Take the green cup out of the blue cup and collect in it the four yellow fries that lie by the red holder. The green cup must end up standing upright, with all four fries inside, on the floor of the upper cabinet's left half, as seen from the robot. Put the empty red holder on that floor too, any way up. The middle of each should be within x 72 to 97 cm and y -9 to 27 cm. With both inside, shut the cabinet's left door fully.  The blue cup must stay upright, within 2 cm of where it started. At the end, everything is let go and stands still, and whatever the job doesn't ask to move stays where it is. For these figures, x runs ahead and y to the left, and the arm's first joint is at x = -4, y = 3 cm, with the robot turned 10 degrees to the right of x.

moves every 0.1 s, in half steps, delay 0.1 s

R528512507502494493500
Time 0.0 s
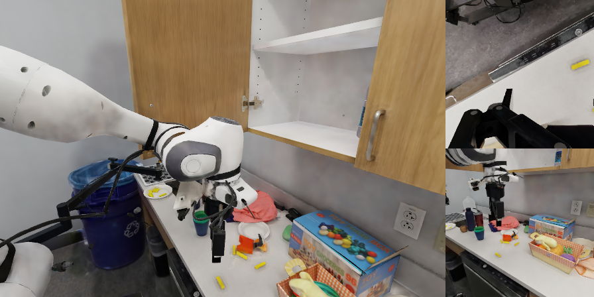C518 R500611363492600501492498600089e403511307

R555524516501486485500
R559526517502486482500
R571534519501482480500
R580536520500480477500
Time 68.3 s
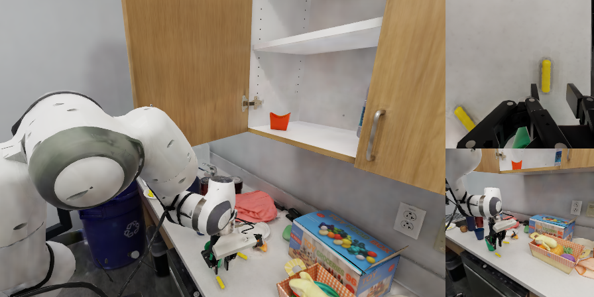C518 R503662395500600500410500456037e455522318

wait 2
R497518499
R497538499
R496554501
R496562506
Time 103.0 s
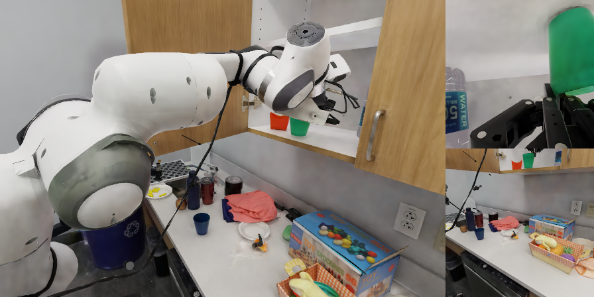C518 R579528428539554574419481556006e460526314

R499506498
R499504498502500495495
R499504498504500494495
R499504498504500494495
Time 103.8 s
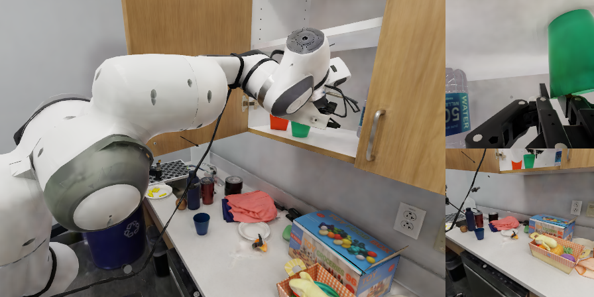C518 R580529428540552575419482556022e460525313

R496498499
R497496499
hold
hold
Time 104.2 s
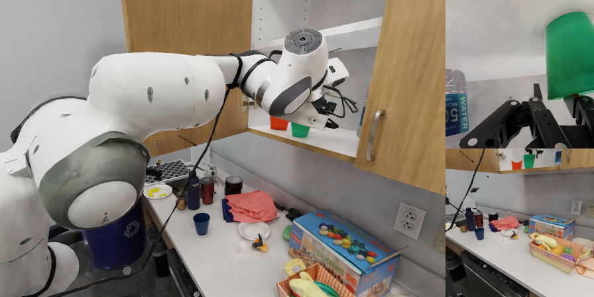C518 R579529428540552575419482556031e459525313

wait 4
R497480492
R493458486
R474432458499502503500
R454414434498502505500
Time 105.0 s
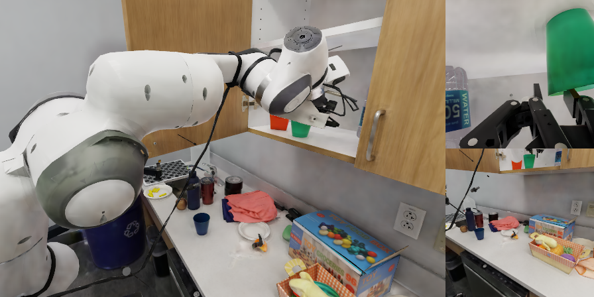C518 R579527427541551575419482556031e458524313

R445426414495508515500
R443446404489514523500
R447472409486518526500
R451488412486522533500
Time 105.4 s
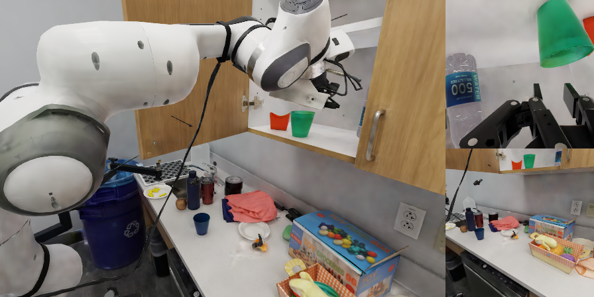C518 R573515415541554574422478559031e449519311

R452494411487526535500
R459494417488524532500
R459492413489526534500
R458486409489528534500
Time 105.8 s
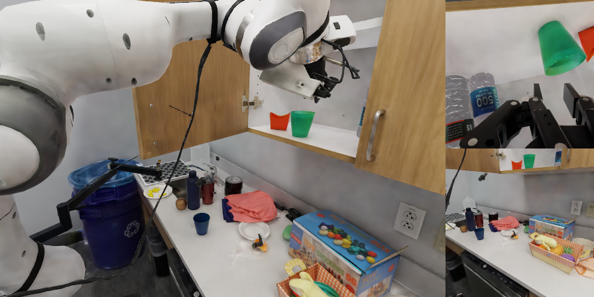C518 R568513405539562568431471566031e441515312

R459482417490526531500
R458474413490526531500
R455470412491526533500
R457470418493524532500
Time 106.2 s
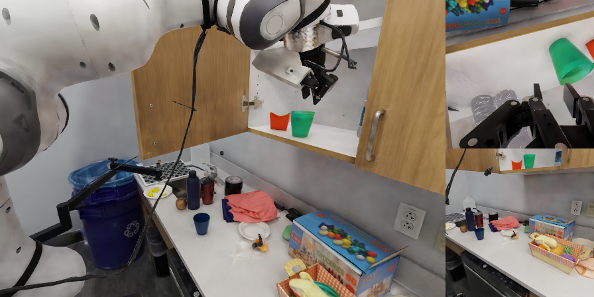C518 R563513392536572559447464577031e436514314

R456468414493524532495
R454470408493526532495
R456472408491526529500
R449472408491528527500
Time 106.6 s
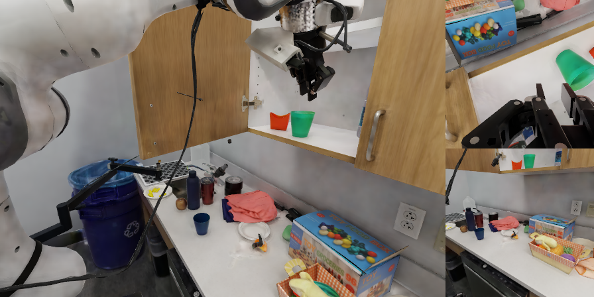C518 R557510381530579554462459583026e435513314

R442470411490528525500
R434468411489530523500
R444470433492524518500
R434470443494522513500
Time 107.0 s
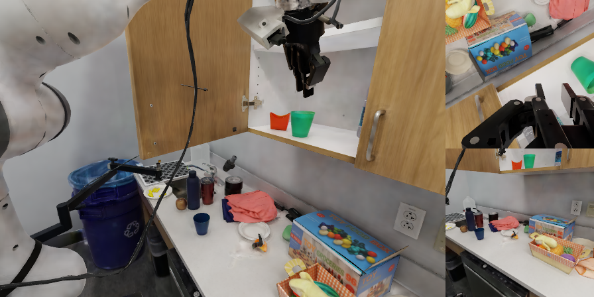C518 R551508371527584547475459588026e433513314

R425470447495522510500
R413470442495526510500
R428480450493524509500
R424484460492522503494
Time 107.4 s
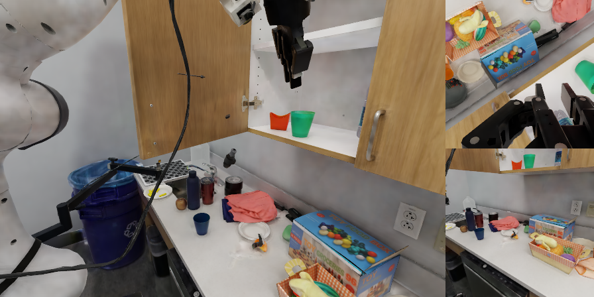C518 R542503364527586544485458590026e427512318

R416488467494522500494
R405488467493522498495
R419492470492518496500
R415492478493516494500
